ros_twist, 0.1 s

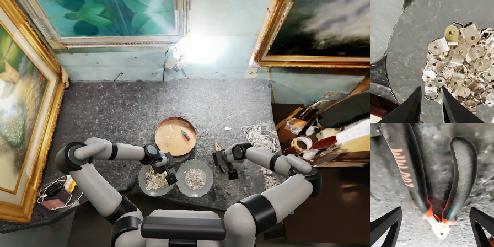R 390 -176 25, 28 7 -96, -28 96 -1, 76. L 314 114 38, 0 0 -100, -51 86 0, 22. Camera -48 -11 1160, 48 3 -88, 5 -100 0

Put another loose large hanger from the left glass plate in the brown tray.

right_twist: {linear: {x: 0.005, y: -0.006, z: -0.021}, angular: {x: -0.05, y: 0.18, z: 0.00}}
right_gripper: {position: 0.078}
left_twist: {linear: {x: 0.002, y: 0.005, z: -0.015}, angular: {x: 0.00, y: 0.06, z: 0.04}}
left_gripper: {position: 0.022}
